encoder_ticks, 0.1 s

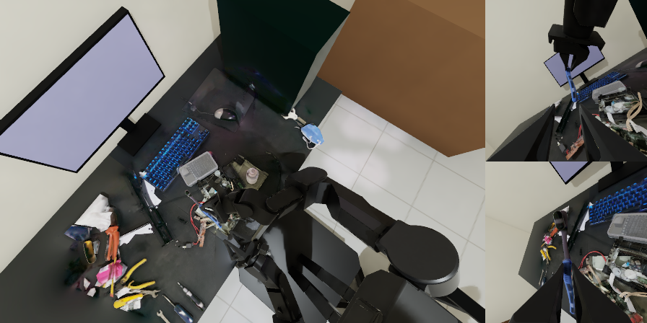R joints -42 10 47 -110 -65 -60 46, 488 36 248, 62 59 -51, 18 -74 -64, 12. L joints -13 0 -30 110 -49 23 -13, 363 65 194, 97 -3 24, 11 -82 -56, 37. Camera 381 -26 961, 15 -19 -97, -78 -63 0
1570,2166,2582,797,1305,1368,2576,12,1901,2046,1711,3301,1489,2314,1905,37

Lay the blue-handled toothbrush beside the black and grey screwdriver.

1571,2161,2577,788,1305,1366,2575,0,1908,2039,1701,3299,1486,2322,1897,38
